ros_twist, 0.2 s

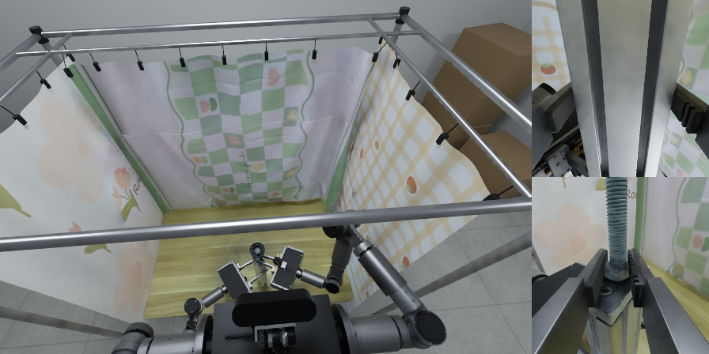R 308 41 327, 47 87 -12, 88 -48 -1, 18. L 308 28 224, 49 -87 -1, 87 49 0, 61. Camera -45 10 1294, 62 -3 -79, -8 -100 -2

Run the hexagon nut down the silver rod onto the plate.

right_twist: {linear: {x: -0.011, y: 0.006, z: -0.005}, angular: {x: 0.01, y: 0.01, z: 0.01}}
right_gripper: {position: 0.015}
left_twist: {linear: {x: -0.009, y: -0.004, z: -0.004}, angular: {x: -0.01, y: 0.01, z: -0.02}}
left_gripper: {position: 0.020}
